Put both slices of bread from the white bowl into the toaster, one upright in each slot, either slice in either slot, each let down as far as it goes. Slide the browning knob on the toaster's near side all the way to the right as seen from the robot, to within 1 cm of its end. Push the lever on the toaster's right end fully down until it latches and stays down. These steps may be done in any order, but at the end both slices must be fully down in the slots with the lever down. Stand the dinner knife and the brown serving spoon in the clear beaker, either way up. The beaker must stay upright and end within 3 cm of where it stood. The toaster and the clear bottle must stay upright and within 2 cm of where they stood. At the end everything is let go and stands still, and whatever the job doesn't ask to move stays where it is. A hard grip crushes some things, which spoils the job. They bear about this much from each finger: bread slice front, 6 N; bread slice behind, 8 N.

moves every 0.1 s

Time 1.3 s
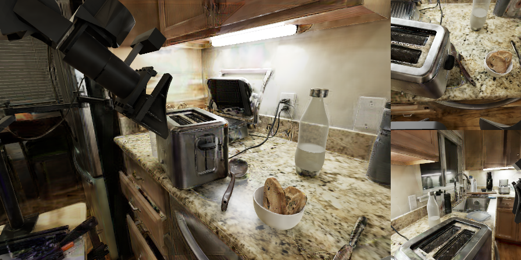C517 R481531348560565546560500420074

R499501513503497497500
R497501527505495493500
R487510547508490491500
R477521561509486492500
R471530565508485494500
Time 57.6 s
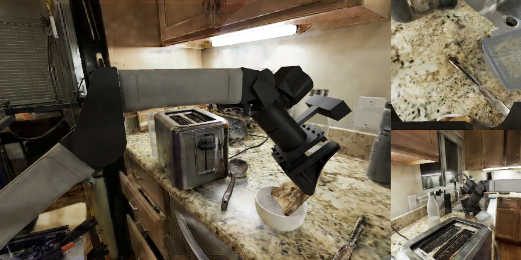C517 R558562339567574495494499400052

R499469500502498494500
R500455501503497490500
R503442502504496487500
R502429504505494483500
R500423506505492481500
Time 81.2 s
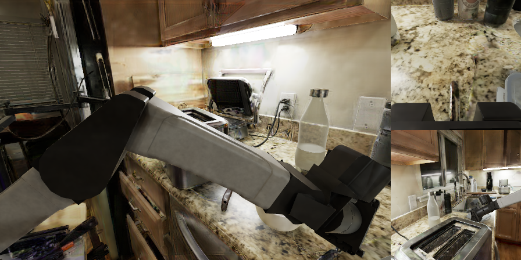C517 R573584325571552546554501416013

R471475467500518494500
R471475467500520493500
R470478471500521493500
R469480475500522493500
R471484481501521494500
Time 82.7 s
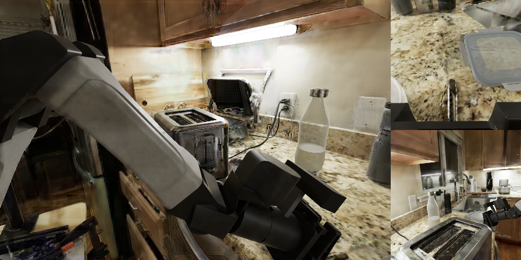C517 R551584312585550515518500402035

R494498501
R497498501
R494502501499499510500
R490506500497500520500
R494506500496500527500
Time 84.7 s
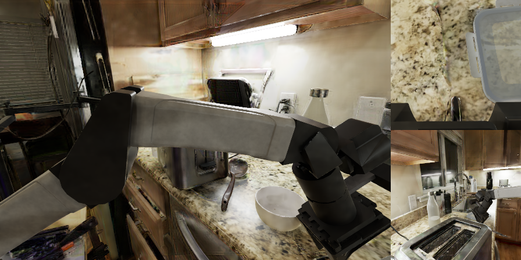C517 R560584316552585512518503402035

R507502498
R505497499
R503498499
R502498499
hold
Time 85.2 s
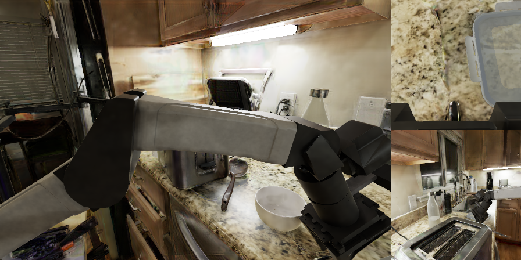C517 R562584315554584511519501402035

hold
hold
hold
R499501500
R499501500500500500465
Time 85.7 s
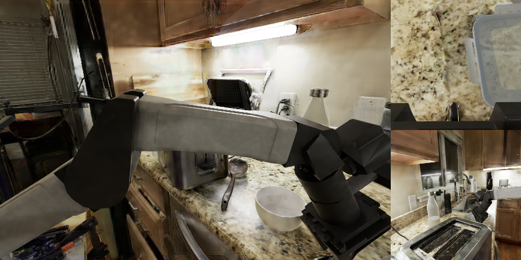C517 R562584315554583511519501402028

R498501500500500500465
R497491500500500499478
R496481499501500498486
R492461499501500496486
R489441499501500494486
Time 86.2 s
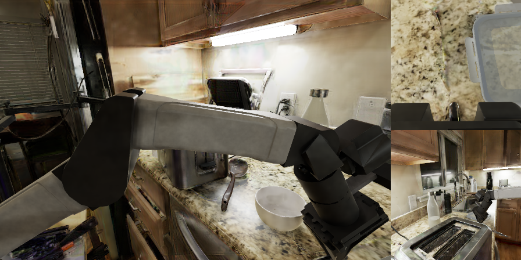C517 R561583315554584511519501402014

R494412504503499483490
R501387507505498473490
R500371511508497463490
R502363515509496456490
R496368518510495456490
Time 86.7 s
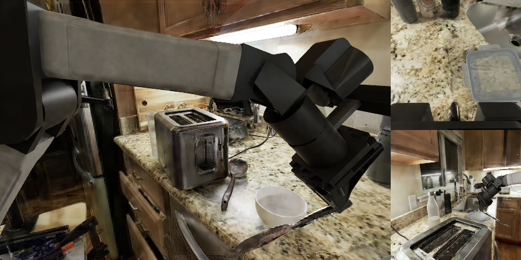C517 R557551316574566515520500402014

R492374521510494457490
R486382527511493459490
R478389531511492461490
R470395540513490463490
R464397547514489464490
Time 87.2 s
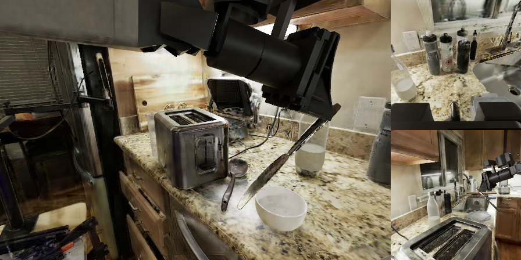C517 R552519323592531525527499404014

R458404555516487467490
R453411559517486470490
R449420562517485473490
R446426562517485476490
R445432562517485478490
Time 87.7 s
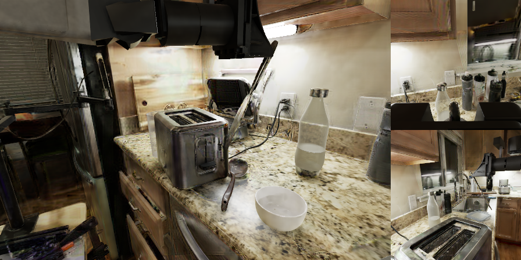C517 R535492351588494546547503412014

R443435561518485479490
R443443559517485482490
R443449558516485484490
R443457558515485488490
R444464558514484491490
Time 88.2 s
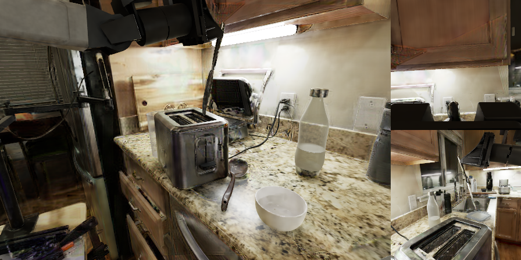C517 R515478380573473563567505426014

R446474559512484494490
R449483560511483496490
R453490563509483498490
R454491564509483499490
R453487563510483499490
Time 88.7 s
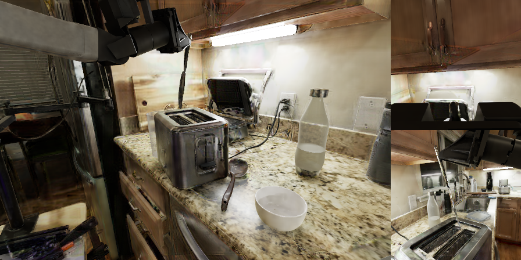C517 R495480409555469577583508444014

R451481561511482499490
R454480556511484499490
R457482551511485499490
R464488542509488499490
R469492536508489499490
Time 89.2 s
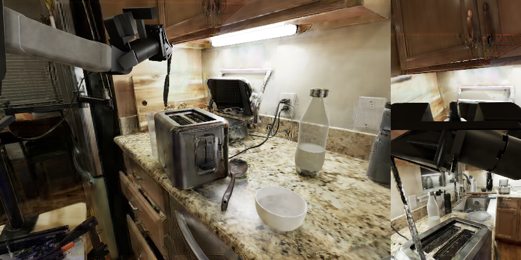C517 R479483434540465585592511461014

R476493527507492499490
R480490521506493499490
R483487514506494499490
R485483510507495499490
R487481504507496499490
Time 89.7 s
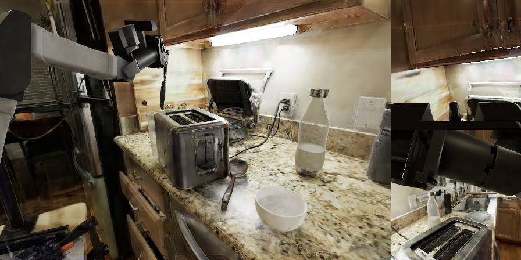C517 R475487442536466587593512466014

R490480500507497499490
R491480498506497499490
R492480497506497499490
R492481497506497499490
R492481497506497500490
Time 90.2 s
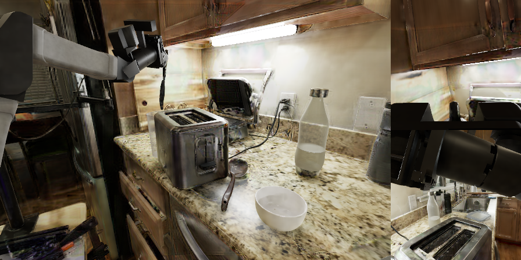C517 R474487443534464587594512468014

R493482497505498499490
R494485498504498499490
R495490498
R497494498
R499497498
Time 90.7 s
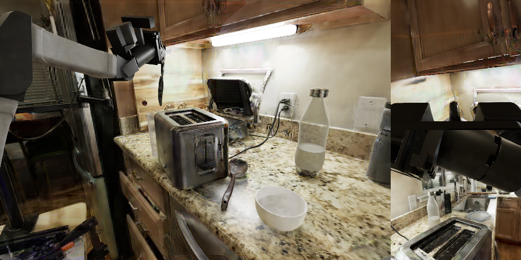C517 R472483443532460586595513470014

R500498498
R500498498
R500498498
R500498498
R500498498
R500498498
R500499498
R500499498
R500499498
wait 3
R501503500
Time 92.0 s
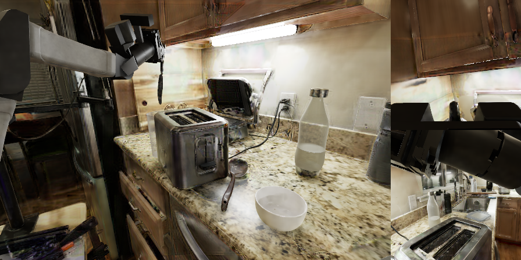C517 R472482442532460586595513471014

R501504501
R501505501
R501505501
R499507499501501499490
R497508497503501498490
R493518495504501496490
R489522494505501495490
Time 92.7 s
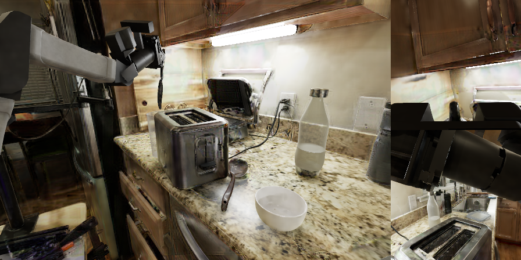C517 R471488442532461586595512470014

R486525492506501494490
R486524492506501493490
R487522490507502492490
R488520489508502492490
R488521489508503492490
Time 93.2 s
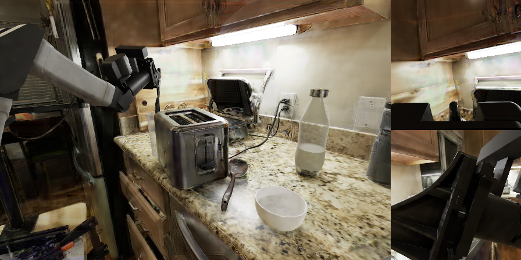C517 R466504439530460587595508471014

R488524491508502492490
R489529493506502493490
R490536495505503493490
R492546497502503494490
R492553499500503495490
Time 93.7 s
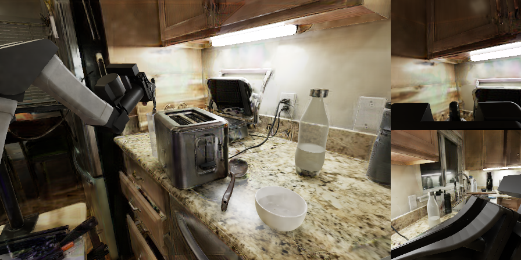C517 R461514436527453584596502471014

R494551501498502497490
R496544501498502498490
R498530501499502498490
R499522500
R500516500
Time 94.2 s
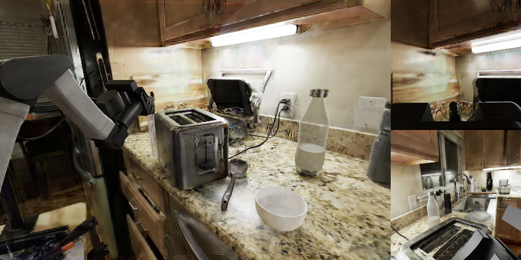C517 R459524435526455585595499470014

R500516501
R500517502
R501519502
R501520503497501500490
R501520503497501500490
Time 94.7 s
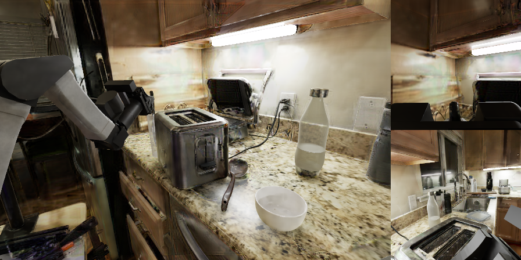C517 R459524435526454585595499470014

R501519503497501500518
R500512502498501500518
R500503500500501500518
R505501499
R507503499
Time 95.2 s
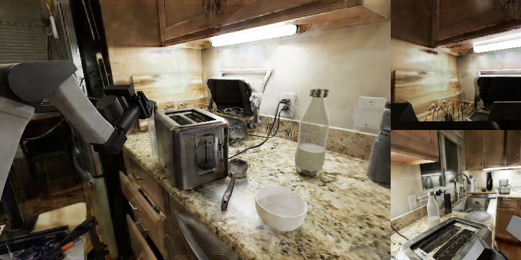C517 R457527436526454585595498470032

R505503499
R504503500
R502503500
R501503501
R501503501
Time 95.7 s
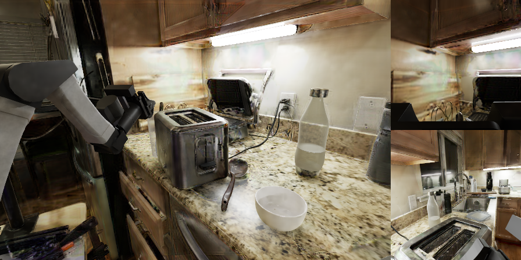C517 R458527436527454585595499469032

R501503501
R501503501
R501503501
R501503501
R501503501
R501503501
R501503501
R501503500
R501502500
R501502500
R501502501
R501502500
R501502500
R501502500
R501502500
R501502500
R501502500
R501502501
R501502500
R501502500
R501502500
R500495496498500501500
R499488492497500502500
R500476480493501504500
R501461469492502505500
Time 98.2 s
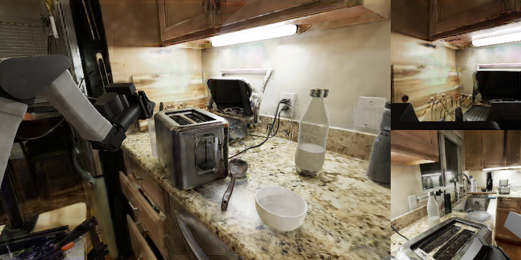C517 R458529434528463589595498469032

R514473451483505511500
R524488440475507516500
R529498432473508519500
R529506430473507521500
R526511432475504521500
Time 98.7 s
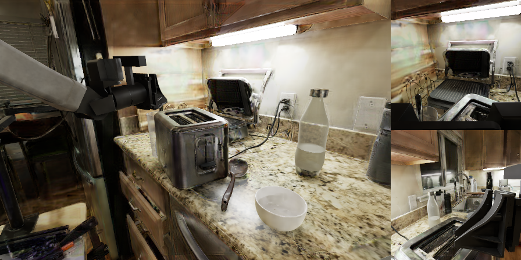C517 R476524407548498588588505452032

R522509436477501521500
R523503441481498519500
R522494445485496517500
R523495448488493515500
R524498450489491513500
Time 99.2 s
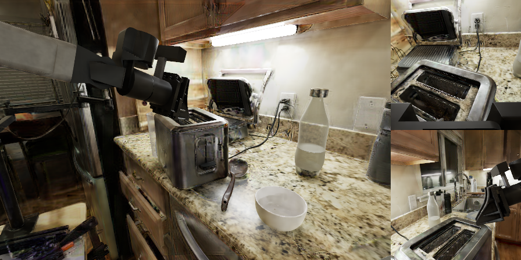C517 R494531378552535578579513440032

R527505454489489512500
R531514458488489511500
R532524466488488509500
R534528472488487506500
R531533488490485501500
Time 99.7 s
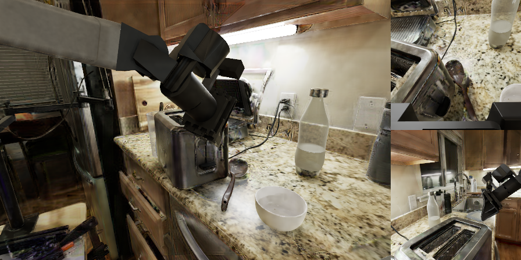C517 R512544356542559569576518438032

R530536499492484497500
R521536512495484495500
R518532520498484493500
R516522524500486491500
R516514525502488490500
